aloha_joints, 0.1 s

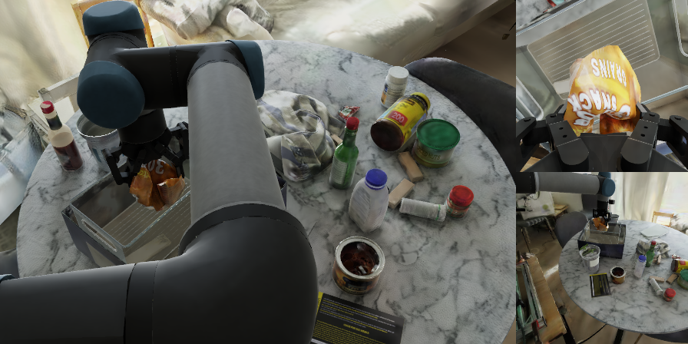R joints -192 -53 66 -93 -93 -21, 700 -23 168, -19 -2 -98, 16 -99 -1, 65. Camera 146 -10 806, 62 -22 -76, -33 -94 0
[-3.347, -0.930, 1.160, -1.621, -1.629, -0.359, 0.76]

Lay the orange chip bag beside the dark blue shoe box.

[-3.345, -0.952, 1.120, -1.571, -1.629, -0.358, 0.76]
